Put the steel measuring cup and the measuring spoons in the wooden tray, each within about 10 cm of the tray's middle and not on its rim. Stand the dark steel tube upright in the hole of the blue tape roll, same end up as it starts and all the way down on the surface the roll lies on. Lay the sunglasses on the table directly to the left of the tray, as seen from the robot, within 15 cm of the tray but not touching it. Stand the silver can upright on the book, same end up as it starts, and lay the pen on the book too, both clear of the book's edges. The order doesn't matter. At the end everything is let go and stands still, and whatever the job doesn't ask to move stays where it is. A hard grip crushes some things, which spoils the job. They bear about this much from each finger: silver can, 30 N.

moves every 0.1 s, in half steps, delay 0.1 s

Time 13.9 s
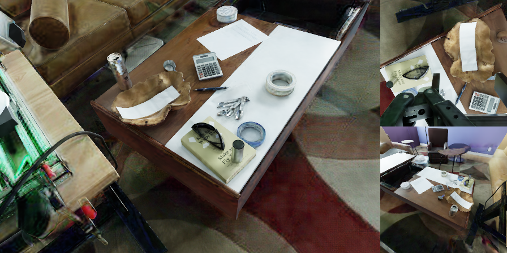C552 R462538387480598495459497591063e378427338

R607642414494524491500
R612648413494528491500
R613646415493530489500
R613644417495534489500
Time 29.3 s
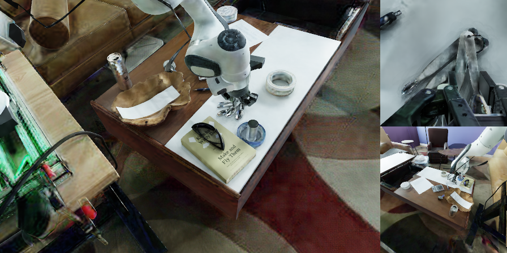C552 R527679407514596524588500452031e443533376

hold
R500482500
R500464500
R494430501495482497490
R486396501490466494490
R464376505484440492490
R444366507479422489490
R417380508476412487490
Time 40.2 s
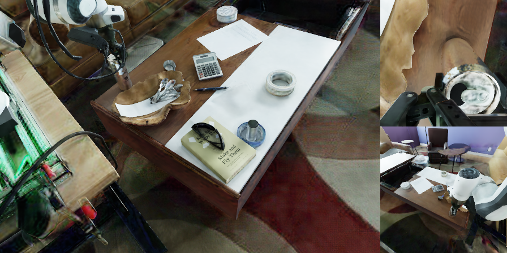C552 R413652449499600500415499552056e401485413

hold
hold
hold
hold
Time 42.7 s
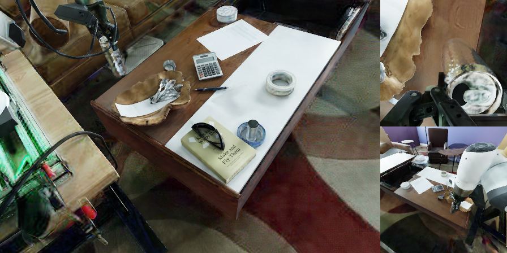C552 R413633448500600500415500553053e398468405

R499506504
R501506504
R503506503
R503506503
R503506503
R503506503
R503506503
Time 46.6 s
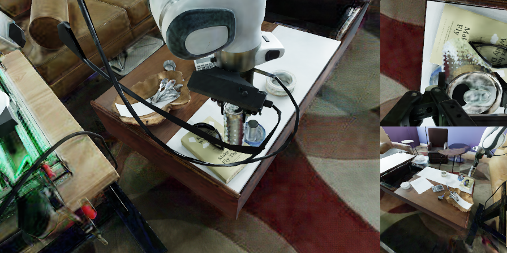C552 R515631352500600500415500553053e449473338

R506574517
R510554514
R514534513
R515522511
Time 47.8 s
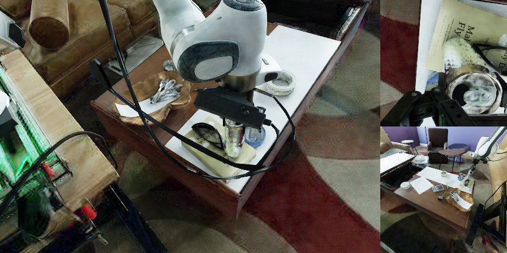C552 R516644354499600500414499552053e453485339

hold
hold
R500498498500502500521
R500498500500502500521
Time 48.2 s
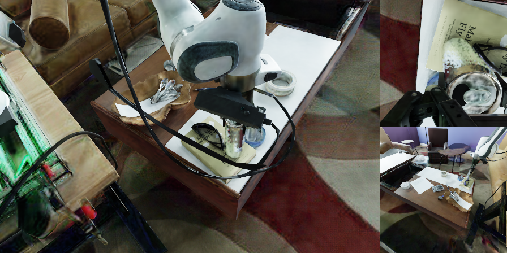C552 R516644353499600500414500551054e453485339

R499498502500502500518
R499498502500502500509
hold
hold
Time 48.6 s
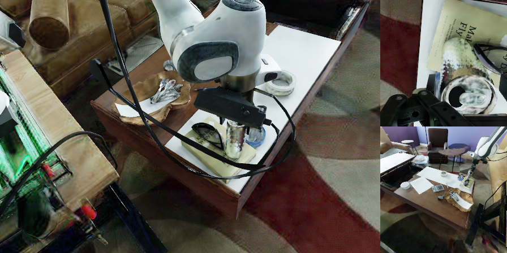C552 R516644353500600500414500552073e453485339

hold
hold
hold
hold
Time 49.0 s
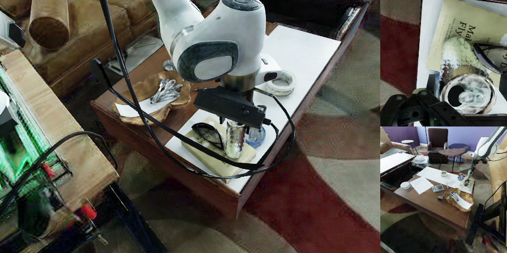C552 R516644354500600500415500552073e453485340

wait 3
R498476499
R498454499
R495408503500512500500
R485370506500522500500
R457372525500550502506
R427390545501574506506
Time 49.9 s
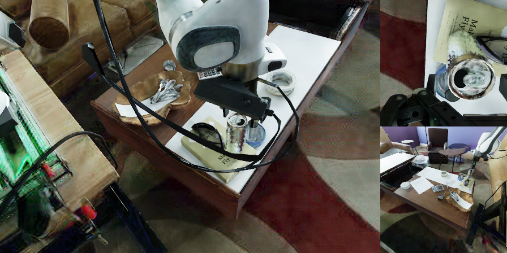C552 R519634354503600500419502558074e451478341

R405436556500590508505
R397474558500598508500
R409512549499600506500
R425538539501602504500
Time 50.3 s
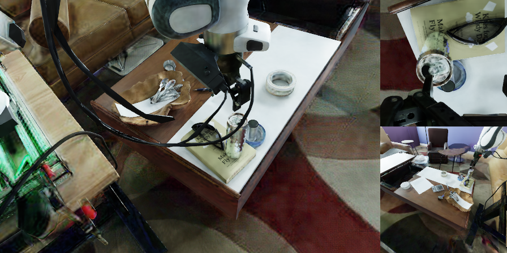C552 R509625362501600500452500588080e445467349

R447558525500604502500
R463572517500604502500
R476588510498604500500
R484598510498604500500
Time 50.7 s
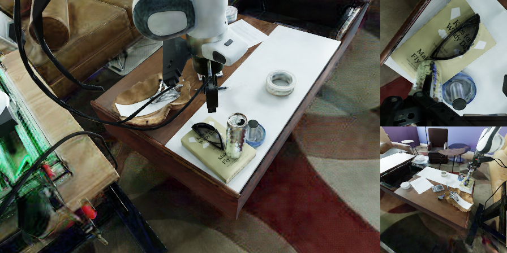C552 R500632367500600500504500600080e444470358

R494610510500602500500
R501618512500600500500
R506610509500582500500
R510600506500566500500
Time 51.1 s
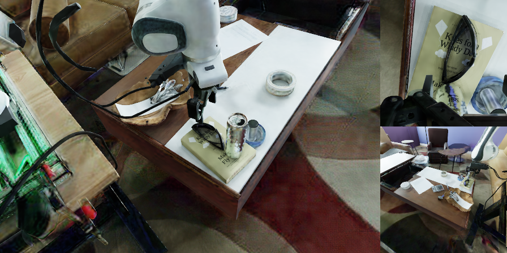C552 R497644368500600499553501585080e447480364

R512570507502540500500
R512544507502522500500
R510524508502510501500
R506514509502506501500
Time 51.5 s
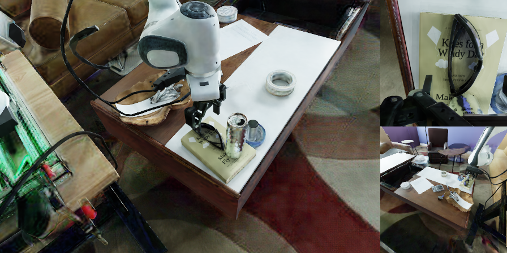C552 R497653368500600499570501571080e449489367

R502510510
R498512509
R496512509
R494512508
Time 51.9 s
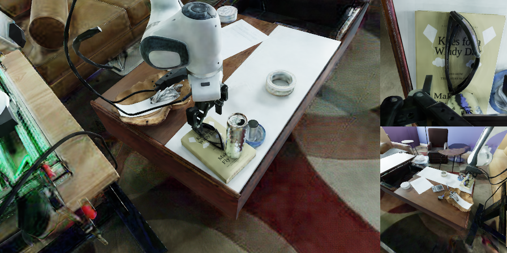C552 R499654368501600499571500570080e449490367

R496508507
R495504505
R499500502
R499496502
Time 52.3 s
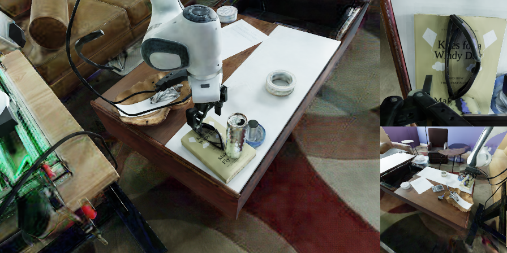C552 R498656369500600499572500570080e449491367

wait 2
R498496499
R500496498
R500496498
R500496498
R498496499
R498496499
R500496498
R498496499
R498496499
hold
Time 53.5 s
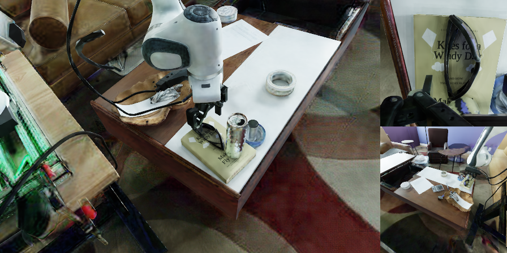C552 R498655369500600500572500570080e449491367

R498498500
R496498501
hold
hold
hold
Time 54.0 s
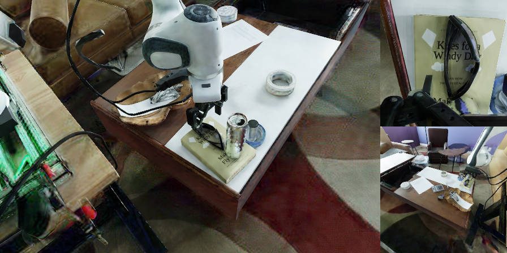C552 R498655369500600500572500570080e450491367

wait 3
R502518500
R502536500
R502562500501498498500
R502586500
R510594500
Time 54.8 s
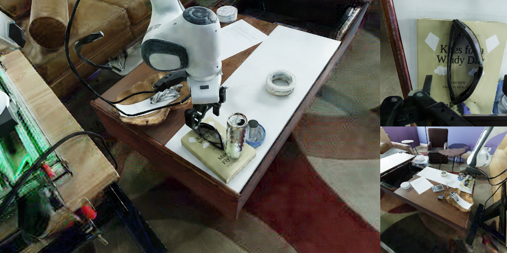C552 R496657369498600500571501570080e450492367

R518592498
R522578499499500494500
R523564501498500492500
R525548502498498492500
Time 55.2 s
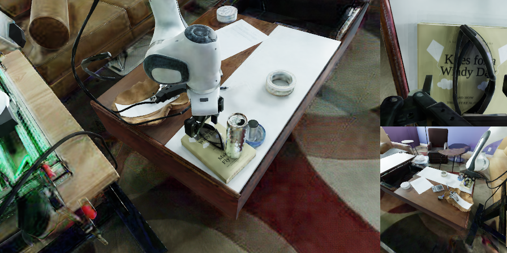C552 R495666368497600501571502570080e452500366

R523540503498500492500
R521532501498500492500
R518526500499500494500
R516524500499500494500
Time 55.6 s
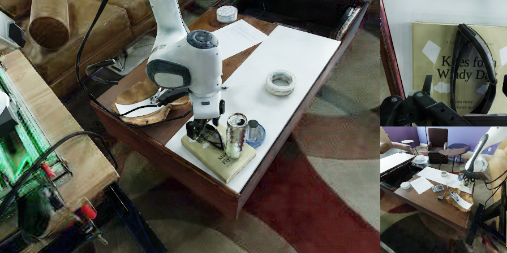C552 R496669369497600501571501570080e452504366

R516522498499500494500
R514522499499500494460
R514522499499500494460
R512520497499500494460
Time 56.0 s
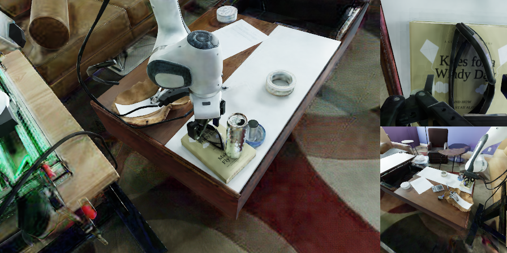C552 R497670369498600501571501570072e452504366

R508516498499500496460
R504510499500500498460
R504508499500500498460
R504508499500500498460
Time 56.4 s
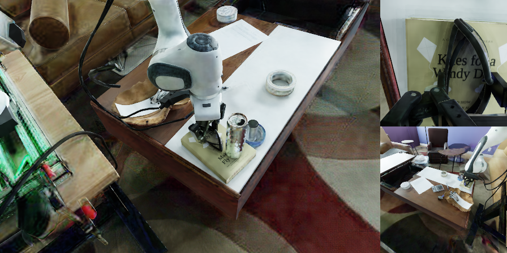C552 R497671369499600501571500570054e452506366

R504508499500500498460
R504508499
R504508499
R504508499
R504508499
R504508499
R504508499
R504508499
R504508499
R504508499
R504508499
R504508499
R504508499
R504508499
R504508499
R502486501
R501466504
R475446533500492498490
R448428564500486500490
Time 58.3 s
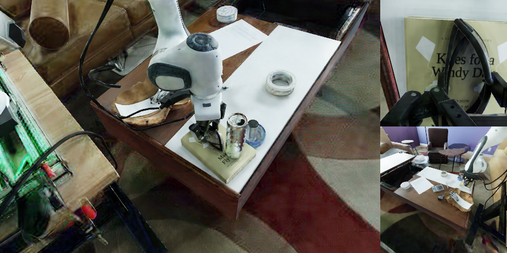C552 R498671369500600501571499570054e452505367

R407418601498472500490
R380414624497464503490
R362418635496454501490
R358424634496450501490
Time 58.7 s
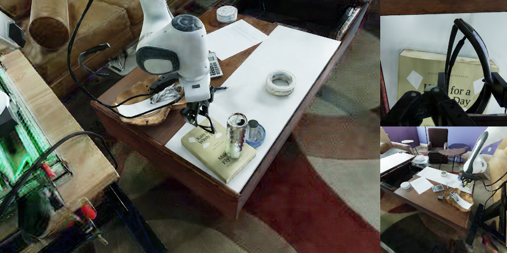C552 R489665385501600502562498578054e448499374

R358430625496446501490
R365434620494444501490
R370436616496442501490
R374438617496440501490
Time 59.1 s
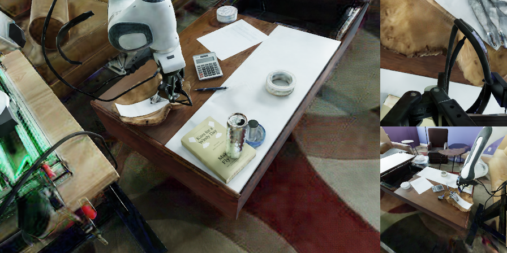C552 R469659408500600502540498592054e437492389

R376440617496440499490
R376442617496440499490
R376450615494440499490
R378458614494442499490
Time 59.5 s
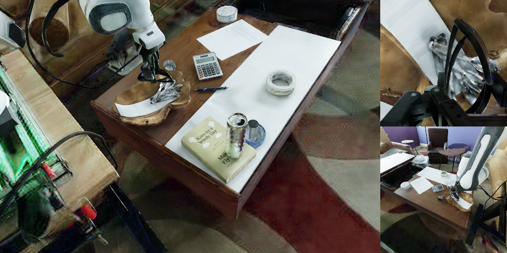C552 R450654430500600503512497599054e423488401

R385480609492446502490
R394500606492450502490
R417534590494456499490
R436568575494462499490
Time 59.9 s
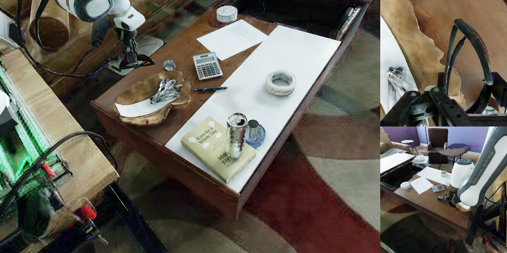C552 R431652449500600503485497599054e407488411

R462606546494468499490
R483632525494472499490
R502626510494480499490
R511610503494488499490
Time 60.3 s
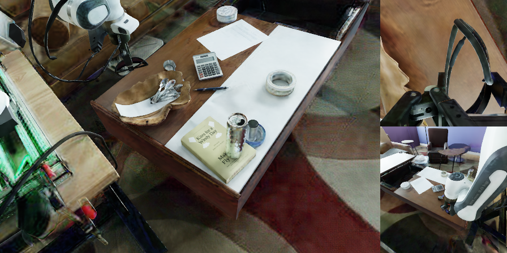C552 R423665457499600502470497595054e401499415

R512580505496492499490
R510554508496494499490
R506530509496494499490
R506516507496494499490
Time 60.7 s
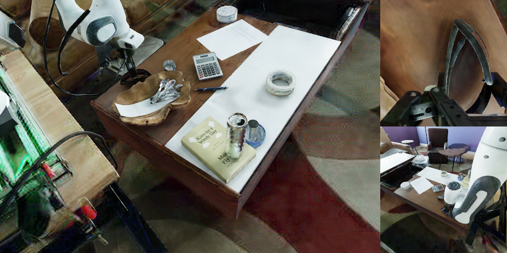C552 R423678457500600502468498595054e402513416

R505506503496494499490
R502500500494494499490
R501500496494494499490
R501500494494494501490
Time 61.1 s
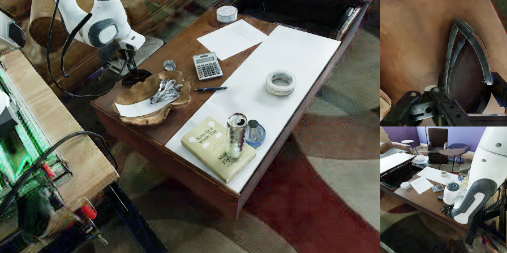C552 R424679459500600503468497595054e402515416

R500500492494494499490
R500500492494496499490
R500500492494496501490
R500500492
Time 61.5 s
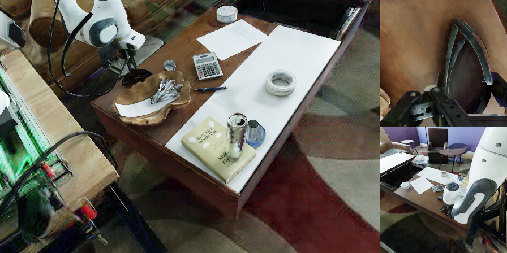C552 R424679459500600502466498594054e401515416

R500500490
R500500490496500501514
R498500490496500501512
R498500490496500501512
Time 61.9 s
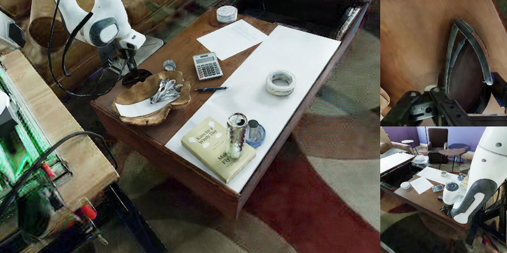C552 R424679459500600502466498594056e401515416

R501500494498500500506
R500482500
R500466502
R501432504
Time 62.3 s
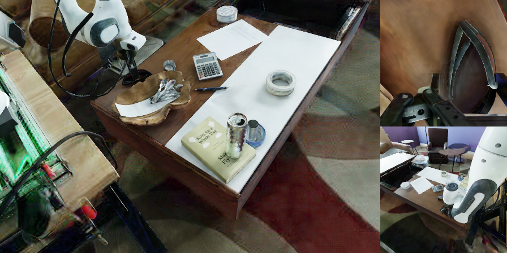C552 R424680458499600500466500594066e401514416

R504400501
R530394503498526500510
R554398503498552500510
R571420503498576500508
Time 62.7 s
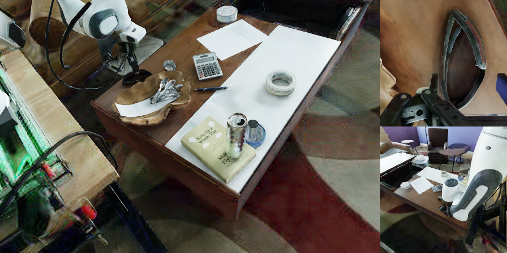C552 R427671460500600501470499595072e402508416

R577442504499588502500
R572464507500594502500
R569478514500598502500
R569486520502598501500
